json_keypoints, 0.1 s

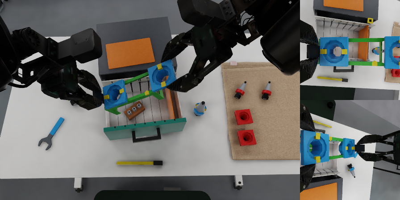R 452 -37 347, -9 62 -78, 99 16 1, 64. L 423 137 289, 6 -37 -93, -99 -17 0, 26. Camera 174 -3 850, 39 1 -92, 0 -100 -1
{"right": {"points": [462.7, -111.5, 440.4, 410.0, -43.4, 346.9, 493.1, -30.2, 347.4]}, "left": {"points": [415.0, 181.2, 400.1, 399.9, 132.7, 289.0, 445.2, 140.5, 288.9]}}

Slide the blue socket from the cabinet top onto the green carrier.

{"right": {"points": [463.3, -108.9, 434.7, 430.9, -37.5, 341.3, 473.3, -30.9, 341.5]}, "left": {"points": [415.0, 181.2, 400.2, 412.7, 134.9, 289.1, 432.4, 138.3, 289.1]}}
